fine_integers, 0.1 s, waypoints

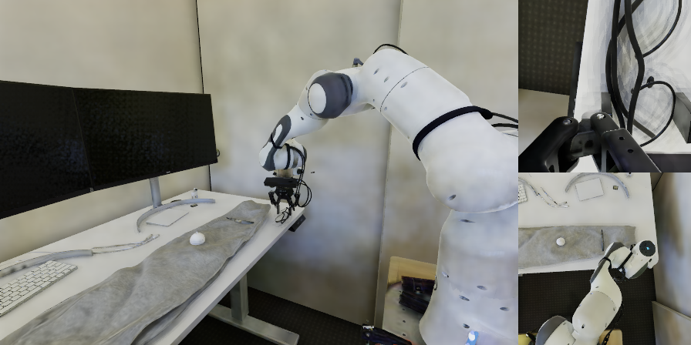R 554 -452 19, 0 -1 -100, 99 16 0, 50. Camera 132 516 447, 48 -85 -23, -87 -48 -3
55442,-45177,1859,20348,23841,-102,5041

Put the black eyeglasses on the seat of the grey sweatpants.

54779,-44795,4191,20534,23982,-186,976
